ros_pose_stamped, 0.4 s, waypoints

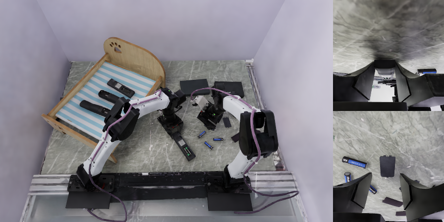R 299 -253 38, 14 23 -96, 86 -51 0, 59. L 247 -70 15, -20 -13 -97, 52 -85 1, 41. Camera -168 -15 958, 50 -1 -86, 1 -100 2
right_pose: {position: {x: 0.2994, y: -0.2529, z: 0.0384}, orientation: {x: -0.861, y: -0.489, z: -0.121, w: 0.067}}
right_gripper: {position: 0.0595}
left_pose: {position: {x: 0.2467, y: -0.0695, z: 0.0151}, orientation: {x: 0.955, y: 0.270, z: -0.115, w: 0.035}}
left_gripper: {position: 0.0409}

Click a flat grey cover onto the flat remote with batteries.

right_pose: {position: {x: 0.3032, y: -0.2508, z: 0.0188}, orientation: {x: -0.865, y: -0.482, z: -0.124, w: 0.066}}
right_gripper: {position: 0.0598}
left_pose: {position: {x: 0.2468, y: -0.0694, z: 0.0150}, orientation: {x: 0.955, y: 0.270, z: -0.114, w: 0.035}}
left_gripper: {position: 0.0000}
